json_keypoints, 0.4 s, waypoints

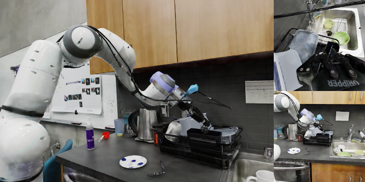R 651 -353 200, 23 -66 -71, -97 -24 -9, 27. Camera -170 -551 387, 81 59 -2, 59 -81 -5
{"arm": {"points": [623.0, -273.1, 285.3, 673.2, -346.9, 201.7, 628.1, -358.3, 197.7]}}

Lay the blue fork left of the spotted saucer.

{"arm": {"points": [621.0, -272.2, 285.4, 669.6, -346.4, 201.6, 627.6, -356.9, 197.9]}}
